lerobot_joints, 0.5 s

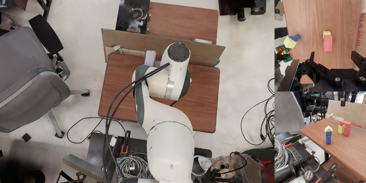R joints 7 21 -6 -115 2 136 89, 606 20 188, 0 1 -100, 100 3 0, 88. Camera 314 94 1239, 20 4 -98, 18 -98 0
{"j1.pos": 7.1, "j2.pos": 20.9, "j3.pos": -5.6, "j4.pos": -114.7, "j5.pos": 2.3, "j6.pos": 135.7, "j7.pos": 89.0, "grip.pos": 100}

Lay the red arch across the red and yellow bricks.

{"j1.pos": 7.4, "j2.pos": 21.1, "j3.pos": -6.0, "j4.pos": -114.6, "j5.pos": 1.5, "j6.pos": 135.7, "j7.pos": 89.4, "grip.pos": 100}
